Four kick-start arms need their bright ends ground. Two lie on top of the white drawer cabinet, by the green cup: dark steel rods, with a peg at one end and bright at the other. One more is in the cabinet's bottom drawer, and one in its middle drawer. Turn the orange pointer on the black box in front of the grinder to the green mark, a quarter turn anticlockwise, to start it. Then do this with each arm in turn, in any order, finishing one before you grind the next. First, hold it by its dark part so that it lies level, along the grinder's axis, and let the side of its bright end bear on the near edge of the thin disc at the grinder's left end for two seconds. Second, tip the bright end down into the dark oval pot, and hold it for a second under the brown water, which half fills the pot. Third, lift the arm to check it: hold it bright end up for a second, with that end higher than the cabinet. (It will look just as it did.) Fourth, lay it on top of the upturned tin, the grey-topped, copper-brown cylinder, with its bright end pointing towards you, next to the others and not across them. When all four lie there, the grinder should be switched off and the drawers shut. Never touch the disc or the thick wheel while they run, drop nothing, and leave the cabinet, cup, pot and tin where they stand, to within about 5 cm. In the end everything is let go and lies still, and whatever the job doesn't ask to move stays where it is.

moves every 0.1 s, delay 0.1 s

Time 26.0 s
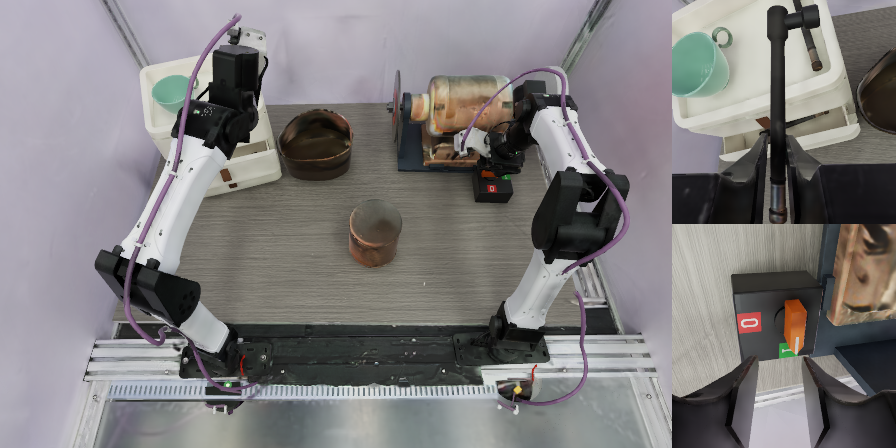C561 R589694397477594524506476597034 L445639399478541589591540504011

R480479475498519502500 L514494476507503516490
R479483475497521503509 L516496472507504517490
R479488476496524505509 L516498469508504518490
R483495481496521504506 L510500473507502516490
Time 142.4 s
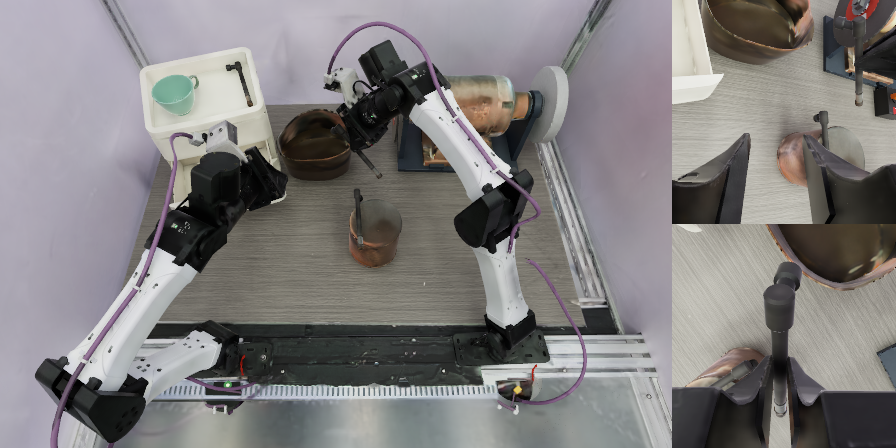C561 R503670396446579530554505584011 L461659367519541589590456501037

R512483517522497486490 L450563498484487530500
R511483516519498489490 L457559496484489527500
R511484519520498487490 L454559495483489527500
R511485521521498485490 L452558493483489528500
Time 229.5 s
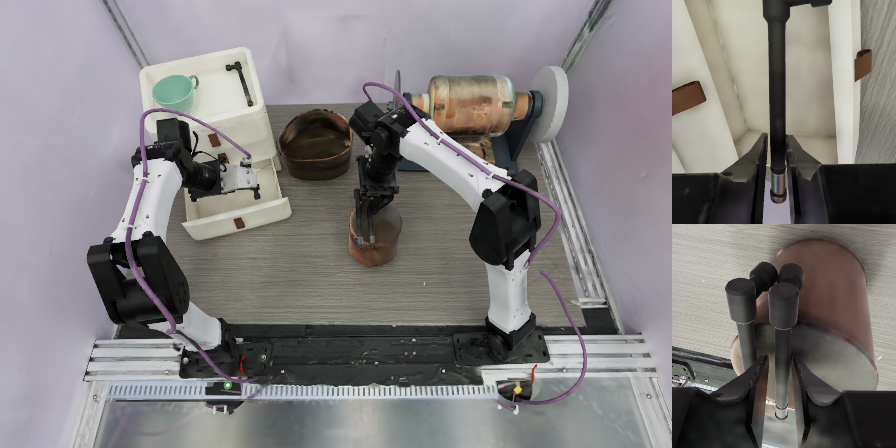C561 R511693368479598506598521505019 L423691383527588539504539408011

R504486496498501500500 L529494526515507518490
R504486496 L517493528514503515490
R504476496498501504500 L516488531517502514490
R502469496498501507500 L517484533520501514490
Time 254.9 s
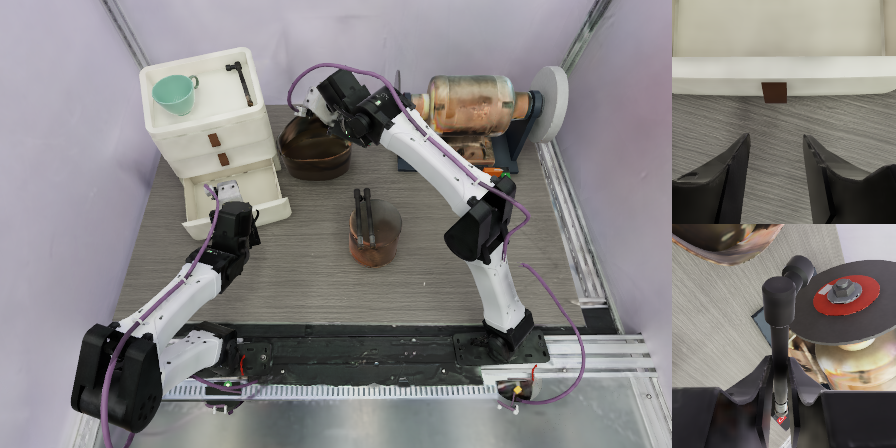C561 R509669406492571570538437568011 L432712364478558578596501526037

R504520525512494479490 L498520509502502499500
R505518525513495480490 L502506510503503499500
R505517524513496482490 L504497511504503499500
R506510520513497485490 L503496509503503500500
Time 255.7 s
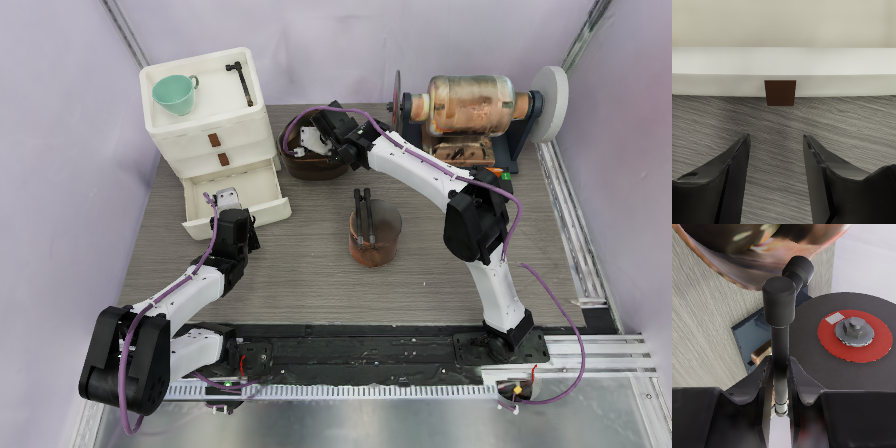C561 R508687411498570572511429569011 L432717366480557579597500525037

R508496512510502492490
R509497511509503492490
R509498510508503492490
R509497510508503492490
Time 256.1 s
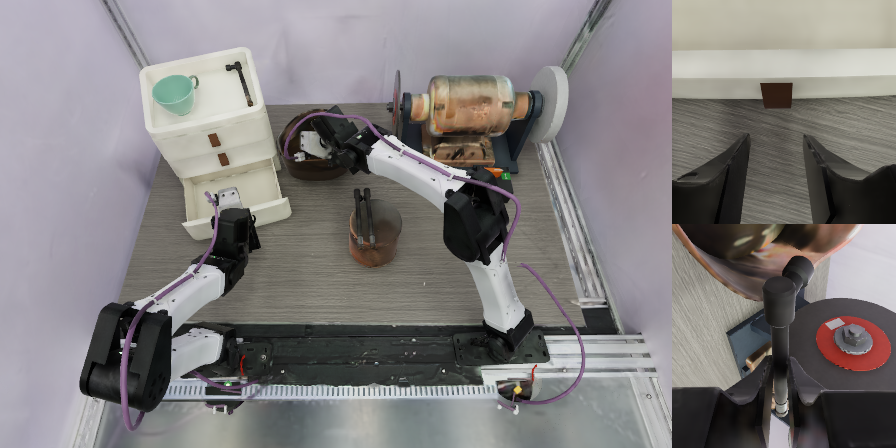C561 R508689412499569573507428569011 L432717366480557580597500524037

R509496510508503493490
R510496509508504493490
R510494508507504494490
R510492508507505494490
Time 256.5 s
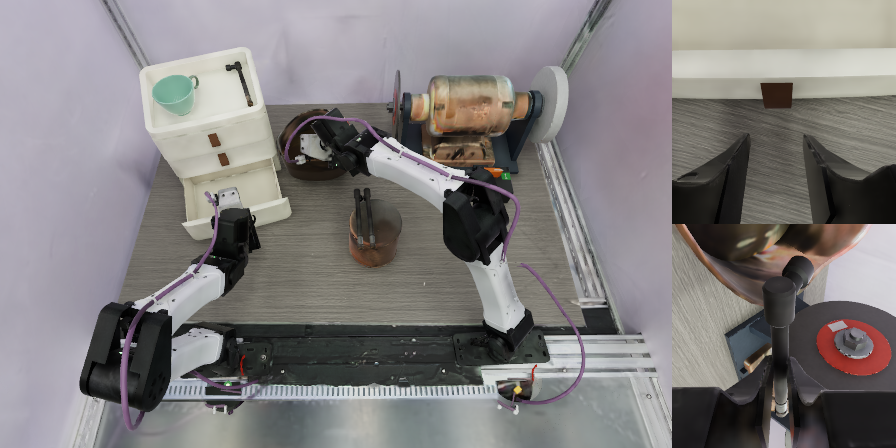C561 R508690412499568573505427568011 L432717366480557580597500524037

R509491508507505495490
R509491508507505495490
R509492508507505495490
R508494506506504496490
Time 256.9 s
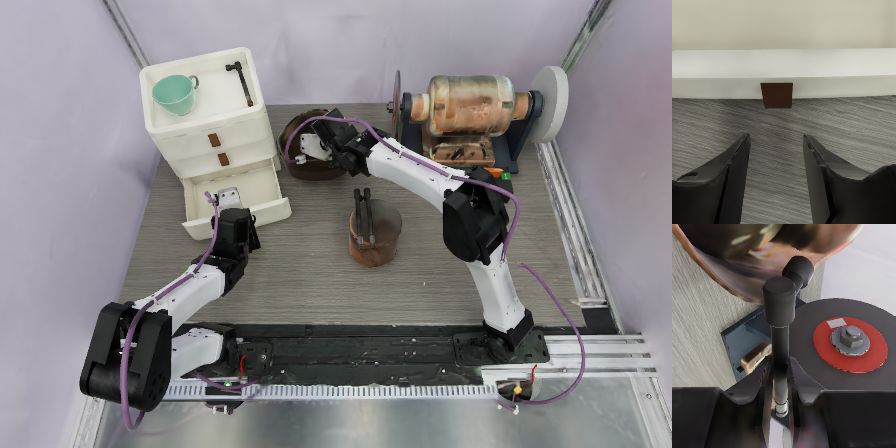C561 R509689413501566575504425566011 L432717366480557580597500524037

R506496504504503497490
R504499502502502497490
R503502500
R502504500
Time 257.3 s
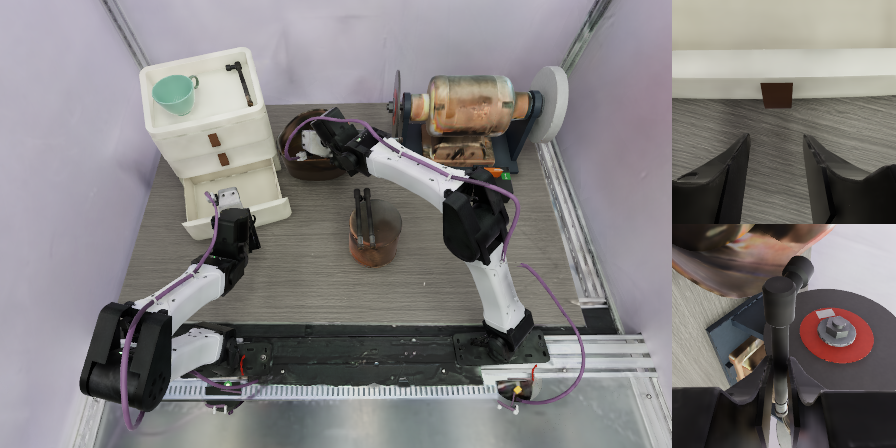C561 R510687415504562578504422562011 L432717366480557580597500524037

R500504499
R500505499
R500505499
R500505499
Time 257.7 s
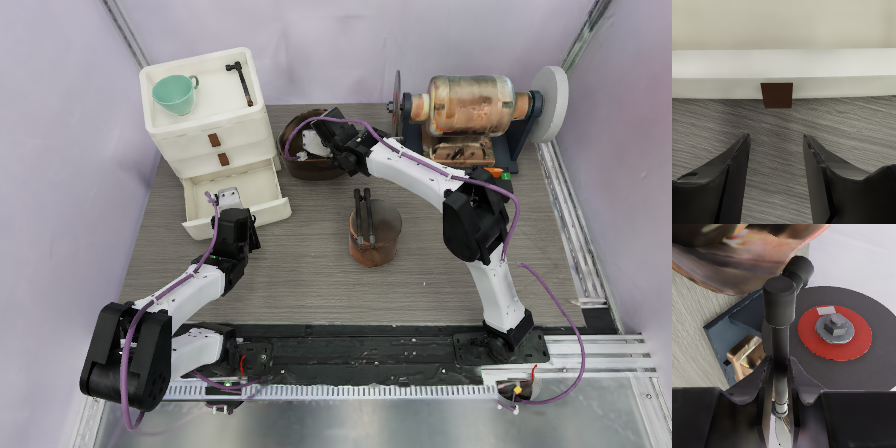C561 R511687415505562578504422562011 L432717366480557580597500524037

R500505499
R500504499
R500504499
R500504499
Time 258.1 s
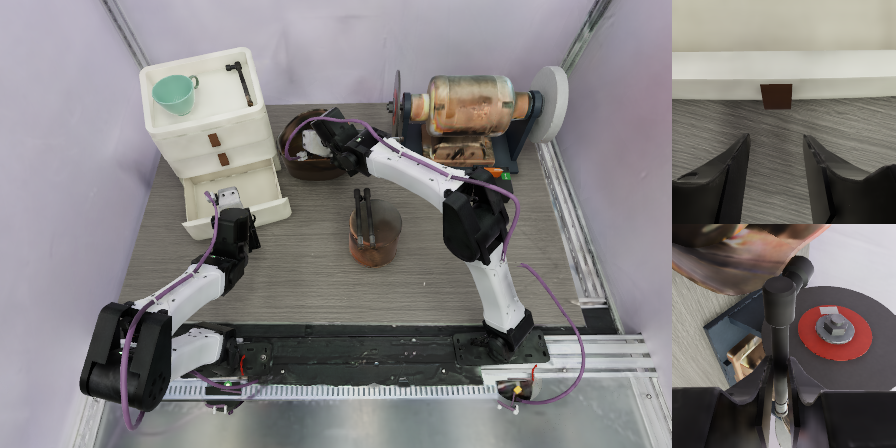C561 R511687415505562578504422562011 L432717366480557580597500524037

R500504499
R500503499
hold
hold
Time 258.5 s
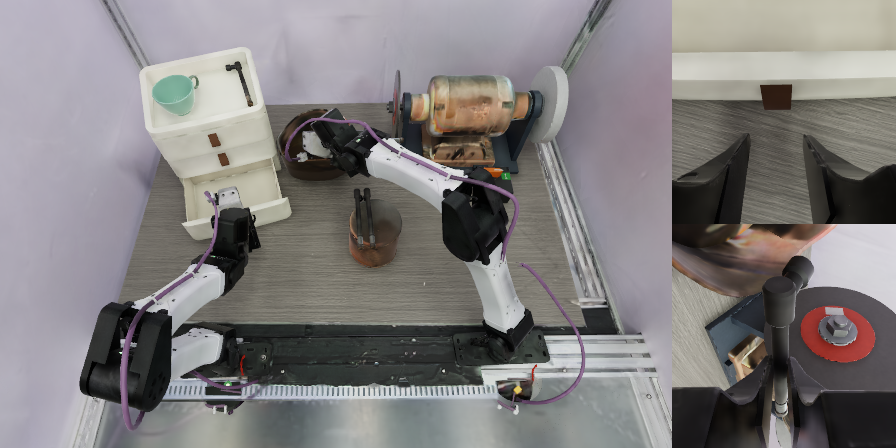C561 R511688415505563578504422563011 L432717366480557580597500524037

hold
hold
hold
hold
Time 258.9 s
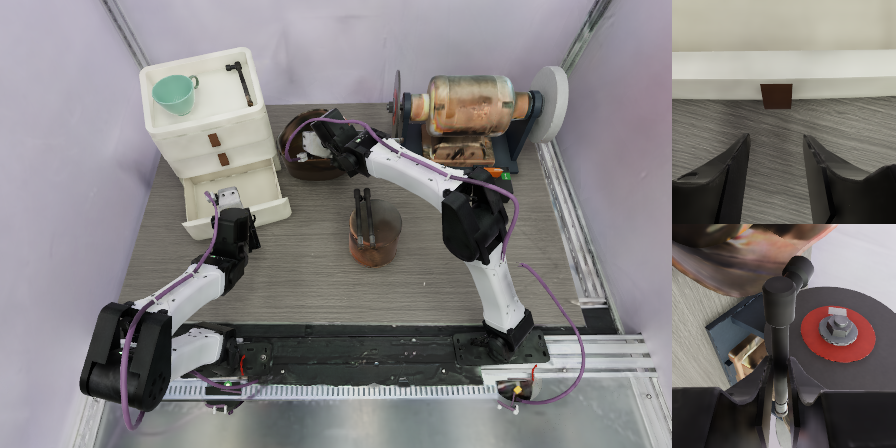C561 R511688415505563578503422563011 L432717366480557580597500524037

hold
hold
hold
hold
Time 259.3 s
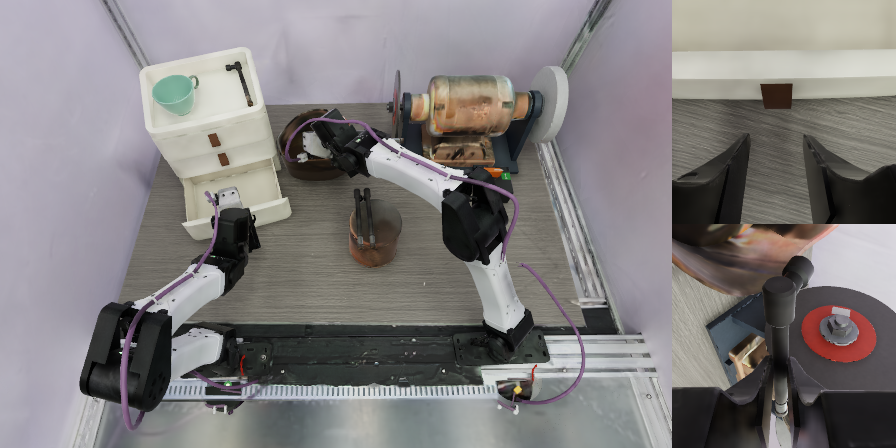C561 R511688415505563578503422563011 L432717366480557580597500524037

hold
hold
hold
hold
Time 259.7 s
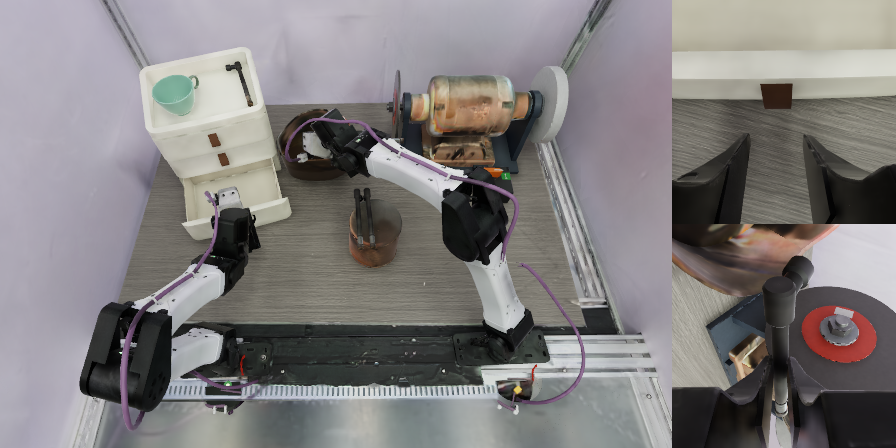C561 R511688415505563577503422563011 L432717366480557580597500524037

hold
hold
hold
hold
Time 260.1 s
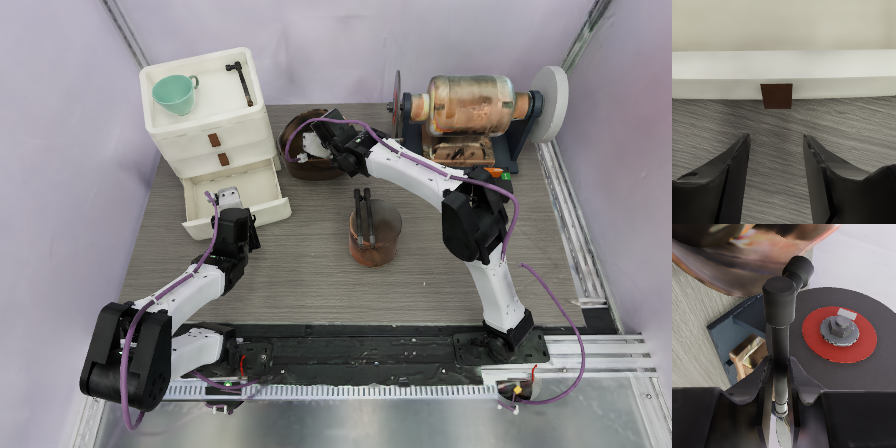C561 R511688414505563577503422563011 L432717366480557580597500524037

hold
hold
hold
hold
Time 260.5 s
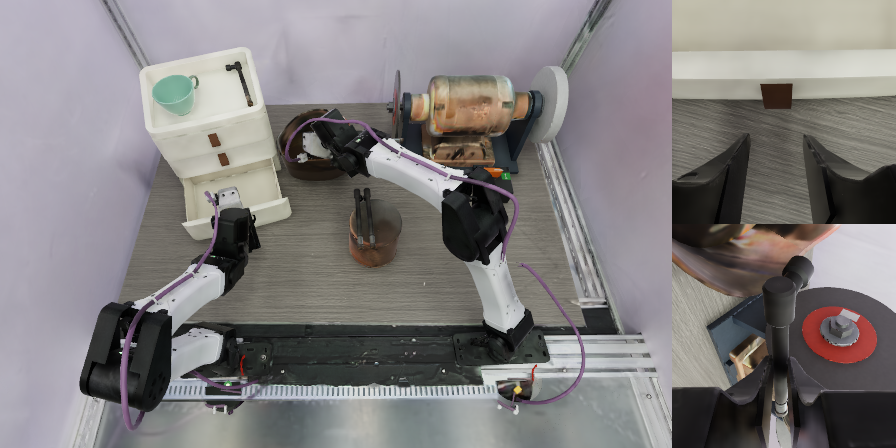C561 R511688414505563577503422563011 L432717366480557580597500524037

hold
hold
hold
hold
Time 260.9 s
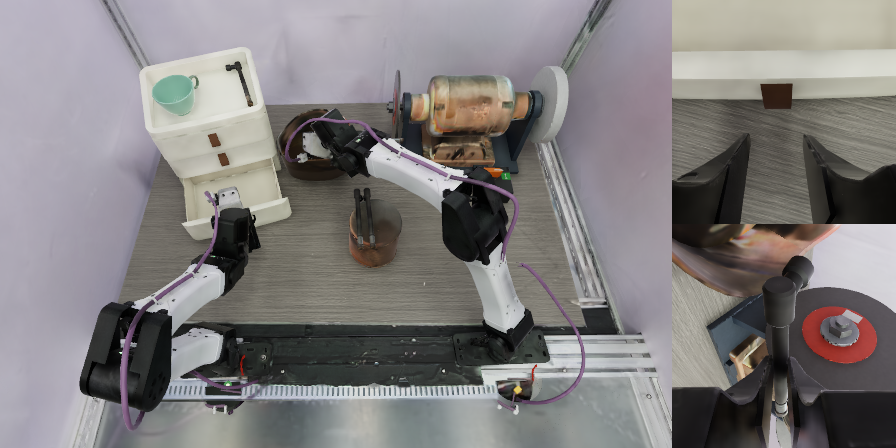C561 R511688414505563577503422563011 L432717366480557580597500524037

hold
hold
hold
hold
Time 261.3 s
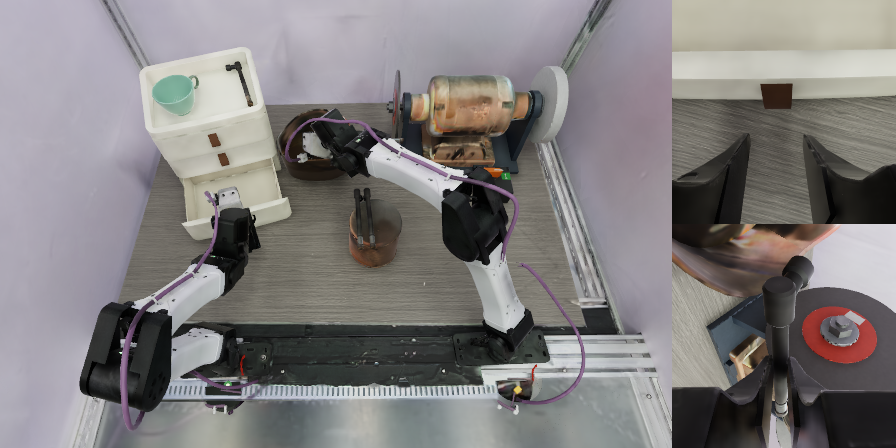C561 R511688414505563577503422563011 L432717366480557580597500524037

hold
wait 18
R500500506 L499499508502500500500
R500501511 L498497516505500500500
R499501514 L496496524507501500500
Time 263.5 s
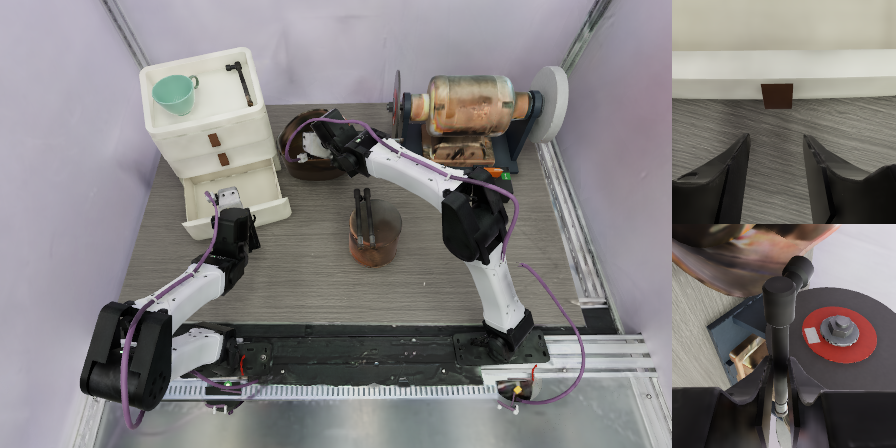C561 R511688415505563577503423563011 L431718366479558579597501525037

R499500516 L496492530509502500500
R500497515 L497489535511503501500
R503495514501500501490 L499487539512504501500
R504493512 L499488541512504501500
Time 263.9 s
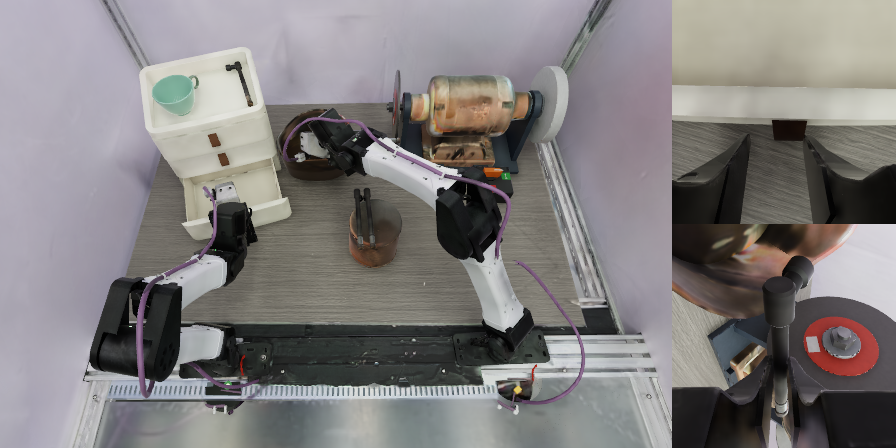C561 R509690417504564577503423564011 L428719373477555580596502527037

R503494509 L497488543513504501500
R502494508 L496486546514504501500
R501494507 L496485547514504501500
R501494507 L496484547515504501500
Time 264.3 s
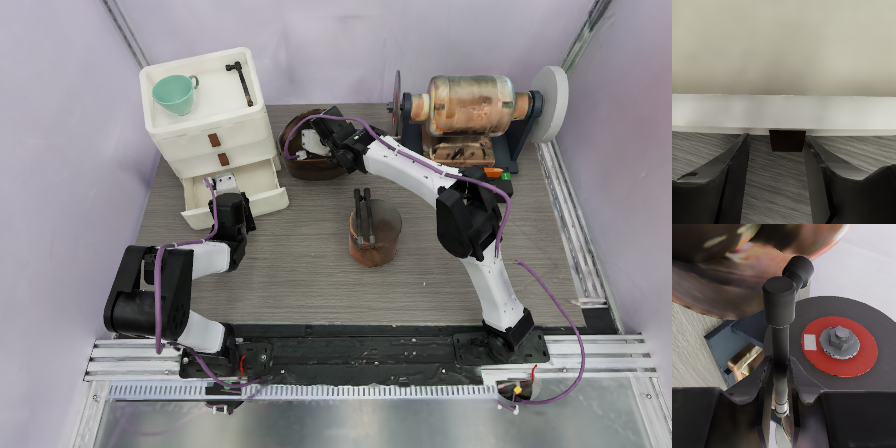C561 R510690418504564577504423564011 L425720384476550583596502527037

R501494507 L496484547515504501500
R501495507 L496484546514504501500
R502497505 L496485543513504502500
R501500502 L499485533512504501500
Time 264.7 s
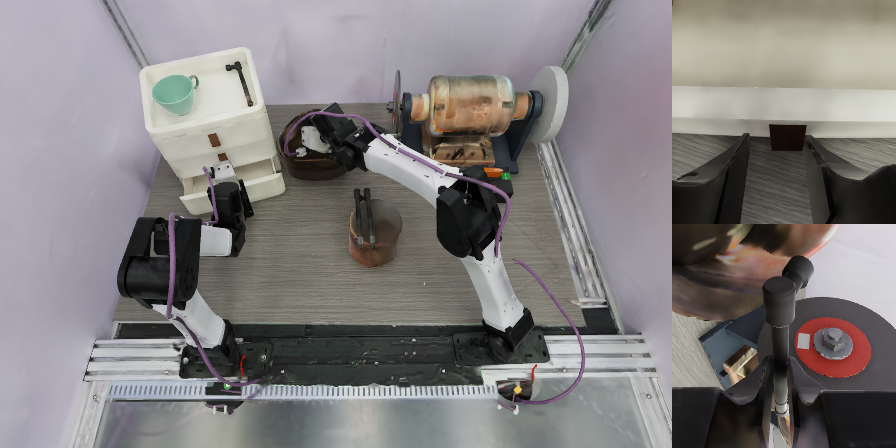C561 R510688419504563578504422563011 L422721395475544586596501528037

L500485529511504501500
L500486525510503501500
L500486525509503501500
L500487523509503501500
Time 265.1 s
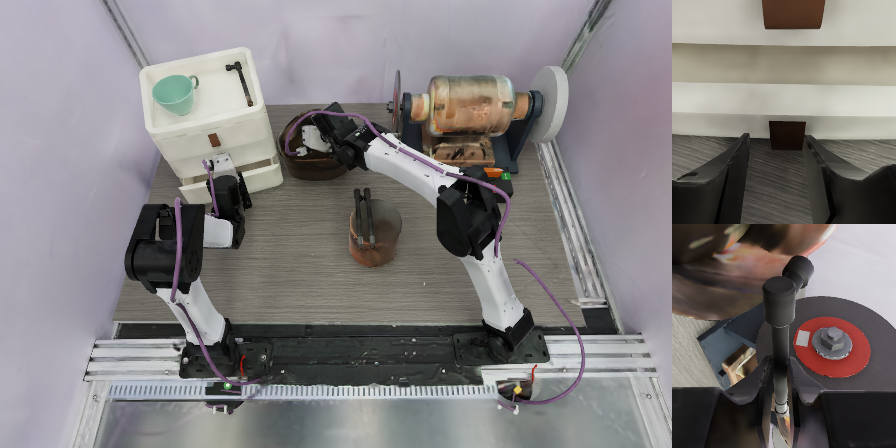C561 R510688419504563578504422563011 L420721402474540588596502528037

L501487520508504501500
L501488518507504500500
L502488514506504500500
L502489514506503500500
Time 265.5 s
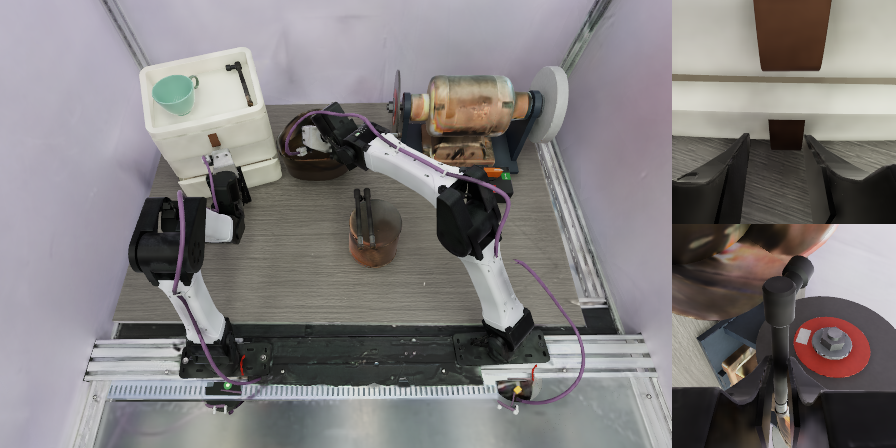C561 R510688419504563578504422563011 L419720405474538589596501527037

L503490514506503500500
L502491515506503500500
L503491512506503500500
L503491509505503500500
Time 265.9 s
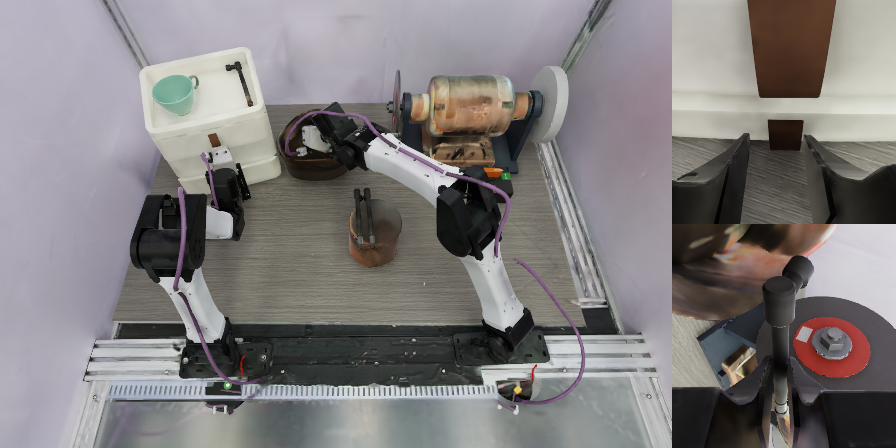C561 R510688419504563578504422563011 L419720408474536589596501528037

L504491507505503501500
L503491507505503501500
L503491507505503501500
L504491507505503500500
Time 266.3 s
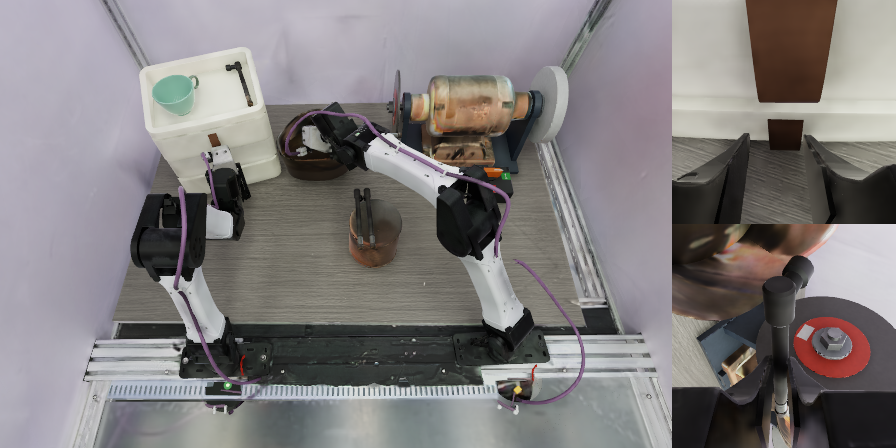C561 R510688419504563578504422563011 L419720408474536590596501527037

L504491506504503500500
L503491505504502500500
L502493504503502500500
L501494503
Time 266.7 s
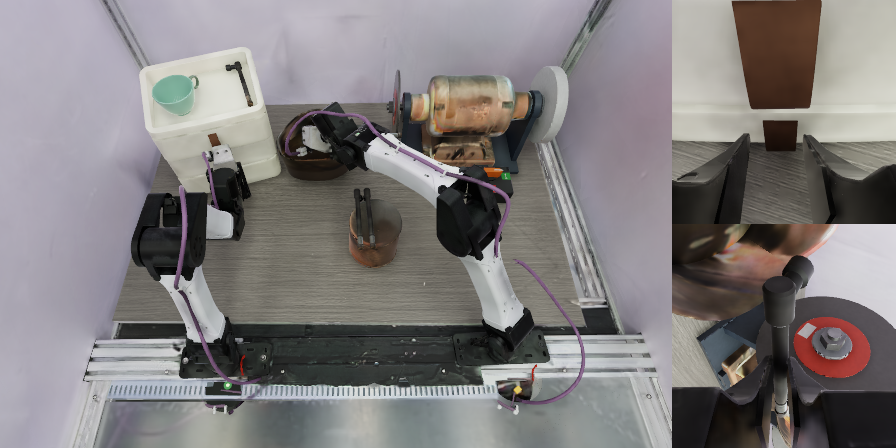C561 R510688419504563577504422563011 L420719409476534591597501525037

L501496502
L500497501
hold
hold
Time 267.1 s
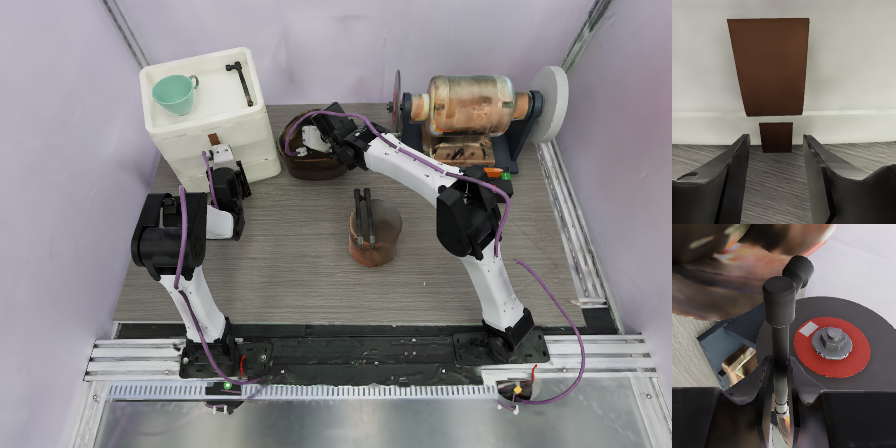C561 R510688419504563577504422563011 L420718409477533592597500524037

hold
hold
hold
hold
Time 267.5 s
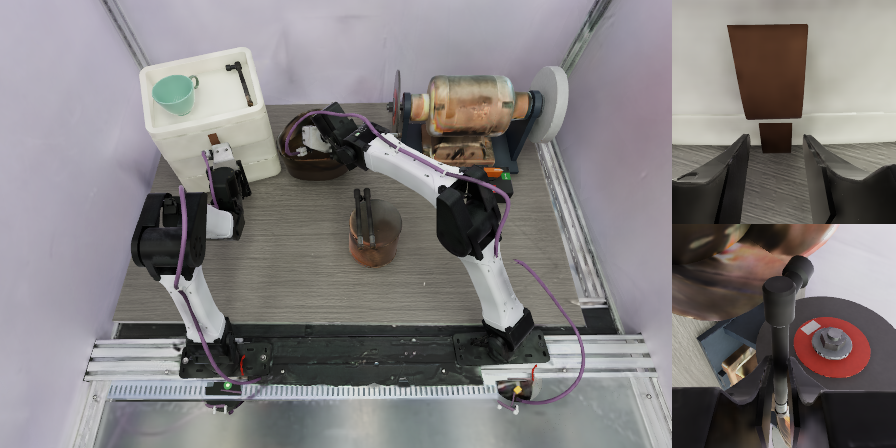C561 R510688419504563577504422563011 L420718410477532592597500524037

hold
hold
hold
hold
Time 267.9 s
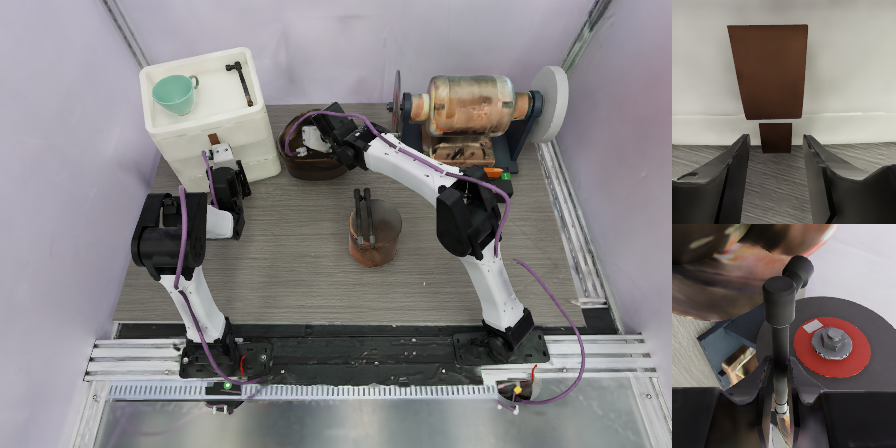C561 R510688419504563577504422563011 L420718410477532592597500524037

hold
hold
hold
hold
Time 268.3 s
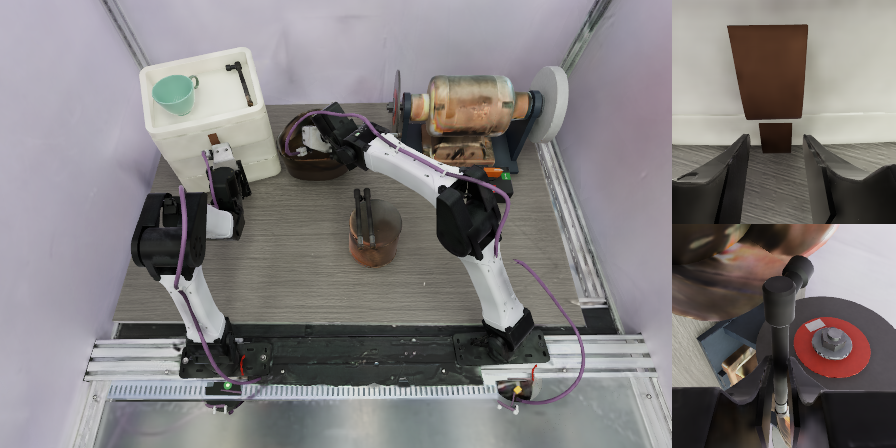C561 R510688419504563577504422563011 L420718410477532592597500524037

hold
hold
hold
hold
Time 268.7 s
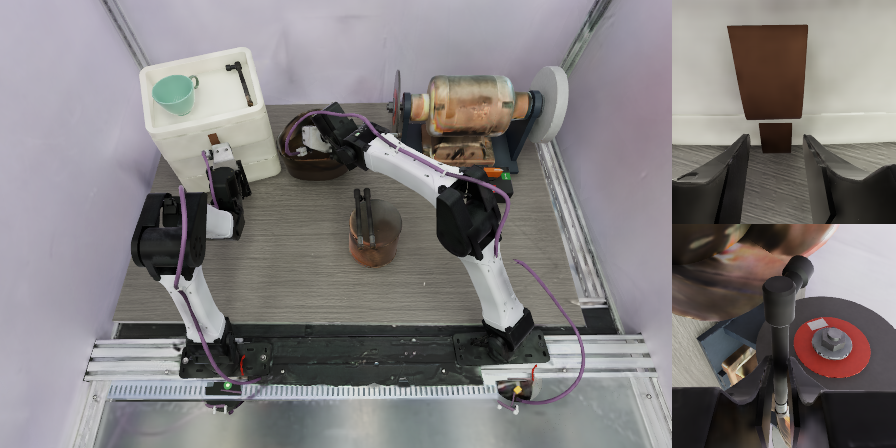C561 R510688419504563577504422563011 L420718410477532592597500524037

hold
hold
hold
hold
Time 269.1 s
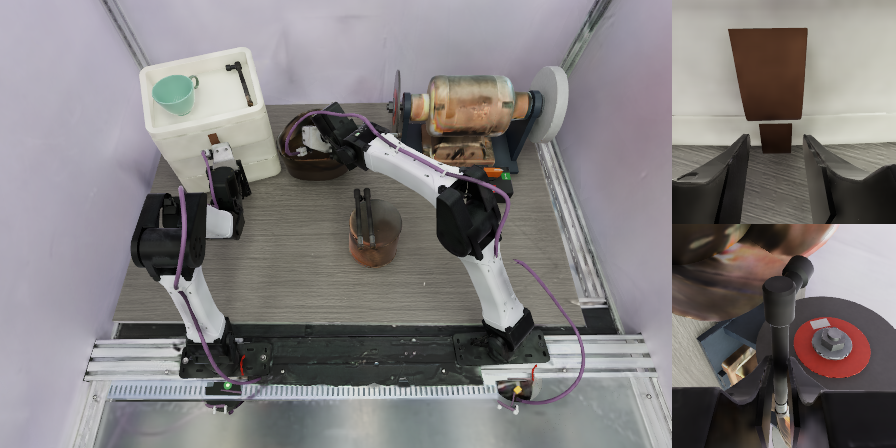C561 R510688419504563577504422563011 L420717410477532592597500524037

hold
L500502499
hold
hold
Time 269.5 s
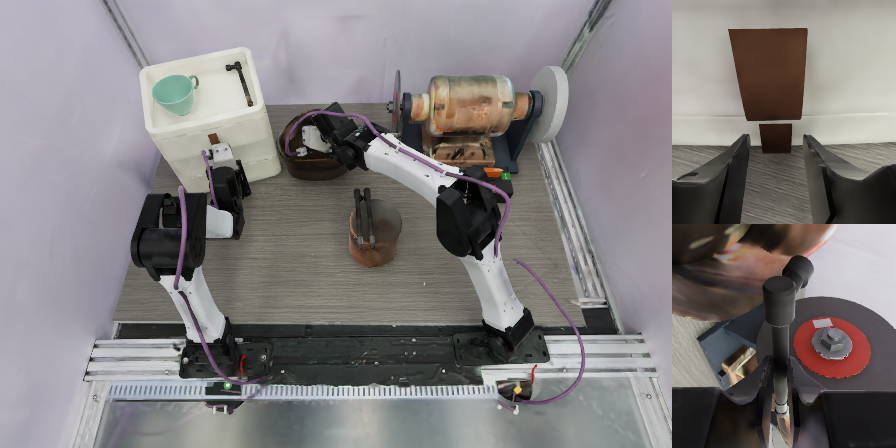C561 R510688419504563578504422563011 L420717410477532592597500524037

hold
hold
hold
hold
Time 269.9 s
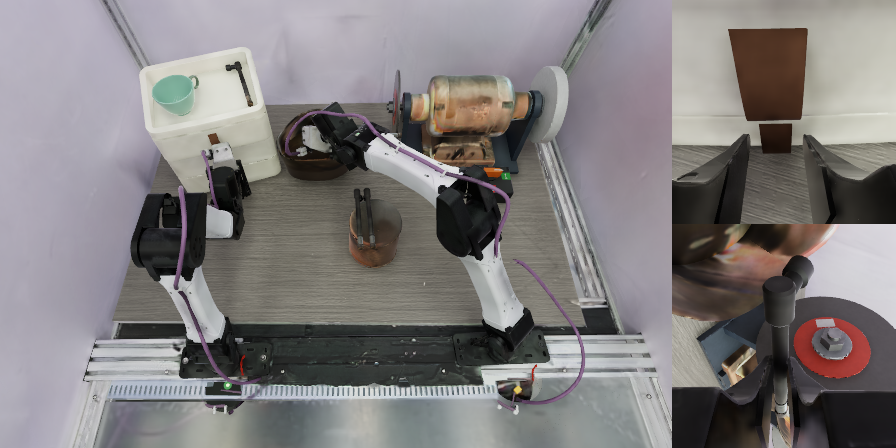C561 R510688419504563578504422563011 L420717410477532592597500524037

hold
hold
hold
hold
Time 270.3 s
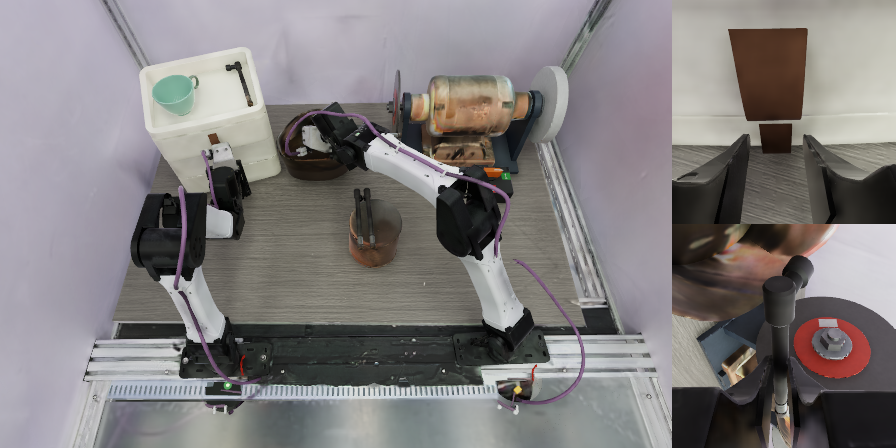C561 R510688419504563578504422563011 L420717410477532592597500524037

hold
hold
hold
hold
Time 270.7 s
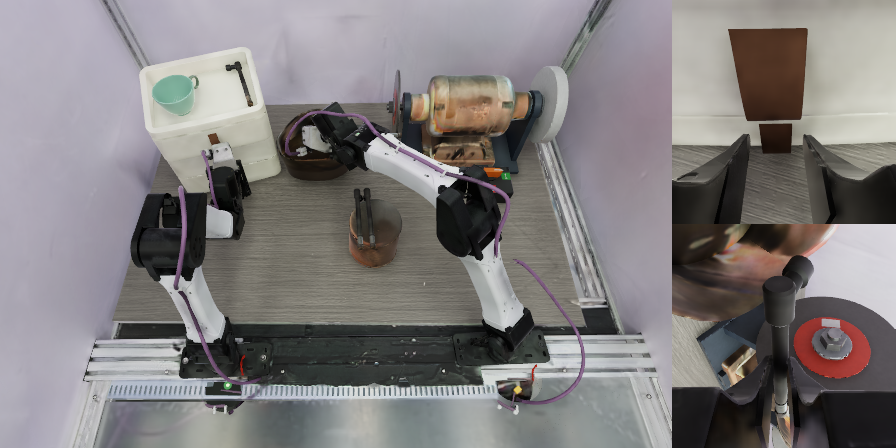C561 R510688419504563578504422563011 L420717410477532592597500524037

hold
hold
R500500501 L506503486496500499500
L512505473493500499500
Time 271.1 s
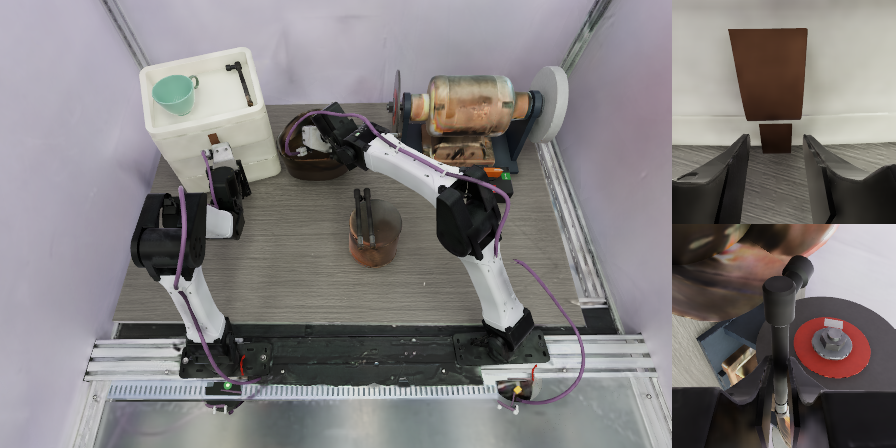C561 R510688419504563578504422563011 L420717410477532592597500524037

L522495472492501499500
L530484479492502499500
L528482489494502499500
L527482491490501499500
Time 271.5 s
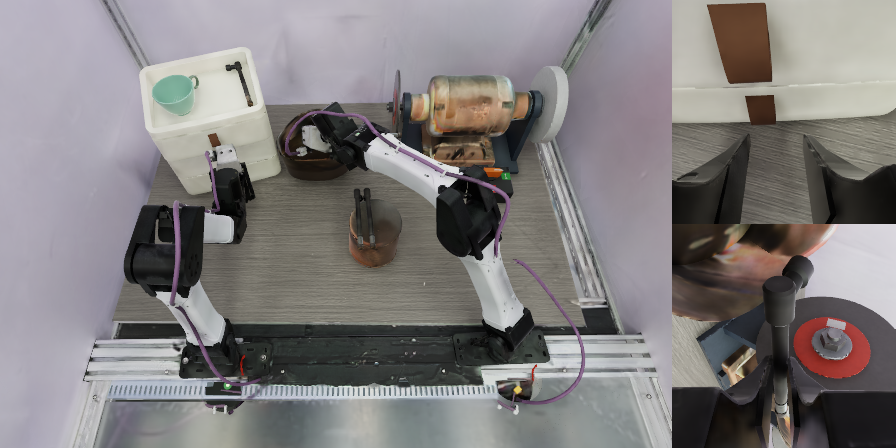C561 R510688419504563578504422563011 L428712404481536591598501520037

L525480493487500500500
L526477494487500500500
L526472488487501501500
L523475480485501501500
